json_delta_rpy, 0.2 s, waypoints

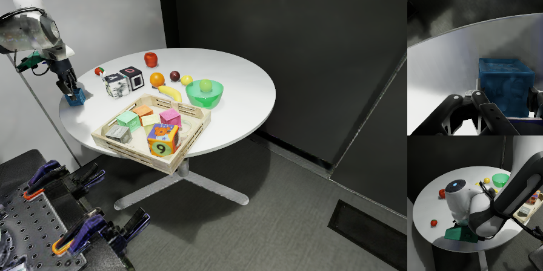R 415 489 38, 0 0 -100, 60 80 0, 48. Camera 206 -426 480, 55 50 -67, 66 -75 -2

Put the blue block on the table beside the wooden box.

{"arm": {"position": {"x": -0.2, "y": -0.2, "z": -0.1}, "grip": 0.09}}
